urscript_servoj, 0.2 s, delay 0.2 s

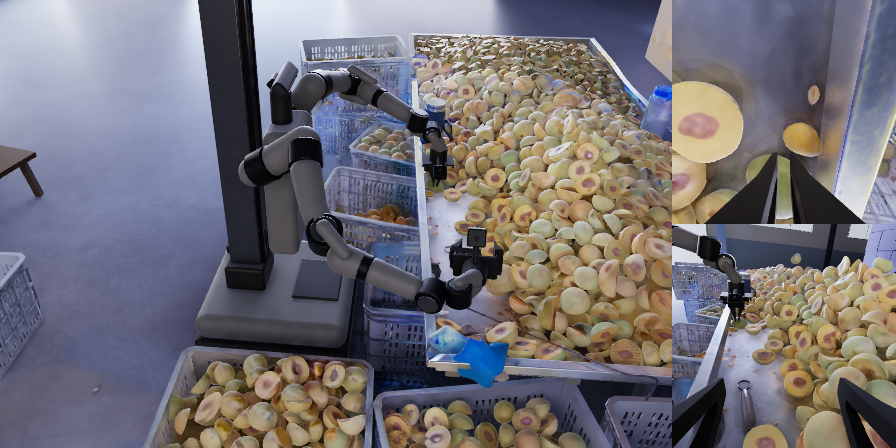R joints -34 51 -17 -60 63 -15 -99, 566 -298 600, 14 99 3, 99 -15 9, 76. L joints -53 62 -55 -113 -11 41 -76, 490 244 452, 0 0 -100, -100 -4 0, 8. Torso joints 136. Base. Camera 352 -1500 1461, -9 82 -56, 99 11 0
servoj([-0.5894, 0.8887, -0.3015, -1.0550, 1.1052, -0.2614, -1.7350]) # right
rq_move(41) # right
servoj([-0.9307, 1.0902, -0.9646, -1.9783, -0.1856, 0.7084, -1.3344]) # left
rq_move(232) # left
set_torso([0.136])
set_base([0.000, 0.000, 0.0000])

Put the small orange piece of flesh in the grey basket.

rq_move(39) # right
servoj([-0.8983, 1.1350, -0.9646, -1.9840, -0.1762, 0.6791, -1.2965]) # left
set_base([0.000, 0.000, 0.0001])
